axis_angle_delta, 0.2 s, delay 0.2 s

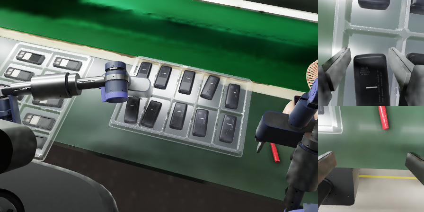R 421 -440 131, 2 1 -100, 3 -100 -1, 90. L 567 49 32, 38 1 -93, 11 -99 3, 49. Camera -110 -233 1040, 54 15 -83, 27 -96 0

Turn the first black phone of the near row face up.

right position: 2.8 9.6 3.4; rotation: 0.99 -0.14 -0.10 16.9; gripper: 8.9
left position: 0.4 0.0 3.9; rotation: -0.99 -0.09 -0.10 10.3; gripper: 3.8
